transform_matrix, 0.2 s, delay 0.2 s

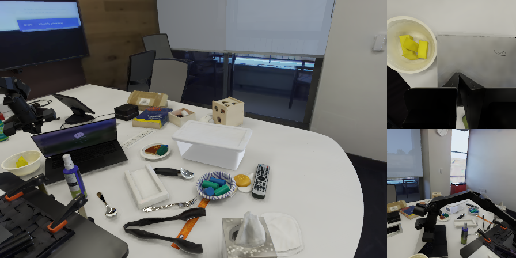R 388 386 180, 26 8 -96, 83 -53 18, 0. Camera -40 -629 620, 77 46 -44, 50 -87 -4
matrix: 0.496 0.827 0.263 0.388 0.844 -0.531 0.079 0.386 0.205 0.183 -0.962 0.180; gripper: 0.000

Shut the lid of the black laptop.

matrix: 0.503 0.842 0.195 0.386 0.852 -0.520 0.050 0.371 0.143 0.141 -0.980 0.166
